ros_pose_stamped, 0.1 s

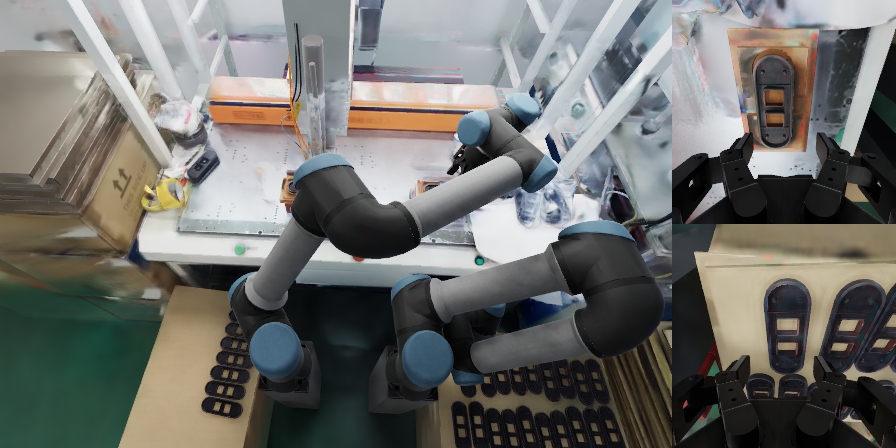R 36 -385 -211, -49 0 -87, 6 -100 -4, 62. L 505 -286 155, 0 29 -96, -100 0 0, 62. Camera -166 23 983, 52 3 -86, 6 -100 0
right_pose: {position: {x: 0.0359, y: -0.3855, z: -0.2113}, orientation: {x: -0.968, y: -0.034, z: 0.250, w: 0.010}}
right_gripper: {position: 0.0625}
left_pose: {position: {x: 0.5049, y: -0.2860, z: 0.1548}, orientation: {x: -0.700, y: 0.699, z: 0.105, w: 0.104}}
left_gripper: {position: 0.0618}

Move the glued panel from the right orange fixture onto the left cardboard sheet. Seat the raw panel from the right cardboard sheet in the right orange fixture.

right_pose: {position: {x: 0.0359, y: -0.3862, z: -0.2110}, orientation: {x: -0.968, y: -0.034, z: 0.250, w: 0.010}}
right_gripper: {position: 0.0624}
left_pose: {position: {x: 0.5187, y: -0.2924, z: 0.1311}, orientation: {x: -0.698, y: 0.701, z: 0.107, w: 0.104}}
left_gripper: {position: 0.0620}
